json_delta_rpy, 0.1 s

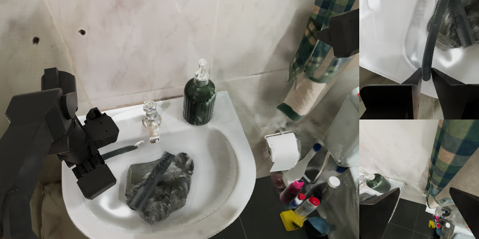R 351 -314 264, 73 -1 -69, -1 -100 -1, 86. L 441 192 31, 13 -3 -99, -98 -14 -12, 14. Camera 131 131 579, 48 -26 -84, -47 -88 0

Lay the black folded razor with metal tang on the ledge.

{"left": {"position": {"x": 6.4, "y": 0.0, "z": 0.6}, "rotation": {"roll": 0.2, "pitch": -0.6, "yaw": -0.8}, "grip": 0.07}}
